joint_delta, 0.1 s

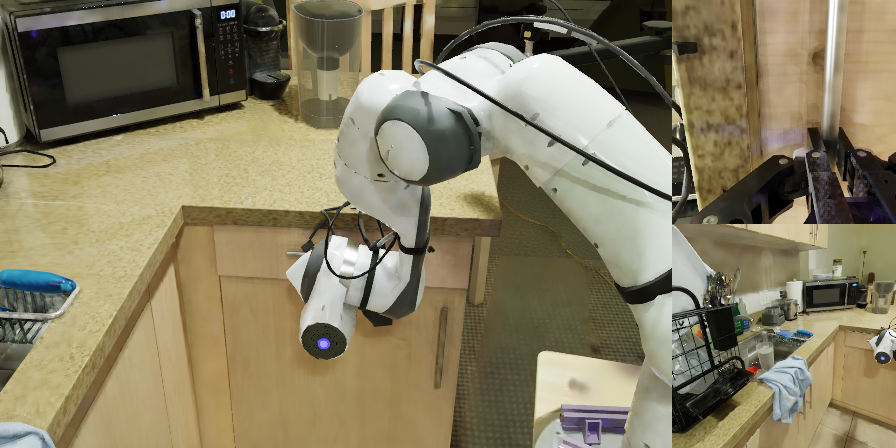R joints -21 55 -10 -105 -121 118 78, 507 -510 -93, 16 -97 -16, -3 16 -99, 13. Camera 214 652 646, 22 -84 -49, -97 -26 0

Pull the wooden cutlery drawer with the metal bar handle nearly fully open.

R554449529393542443526487
